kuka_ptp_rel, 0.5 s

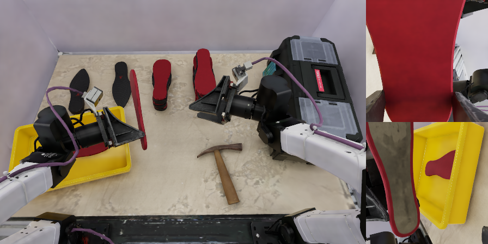R joints 17 86 41 31 -49 57, 313 -54 206, 39 91 -17, 28 -29 -92, 90. L joints -7 66 24 23 54 -49, 252 118 177, 44 -87 -20, -29 -35 89, 49. Camera 0 -7 694, 49 -1 -87, -1 -100 0

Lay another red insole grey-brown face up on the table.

R: PTP_REL {A1 6.93, A2 12.32, A3 0.71, A4 23.69, A5 3.61, A6 16.22}
R: GRIP(90.3)
L: PTP_REL {A1 -6.06, A2 15.30, A3 2.26, A4 26.44, A5 2.41, A6 -21.12}
L: GRIP(8.5)
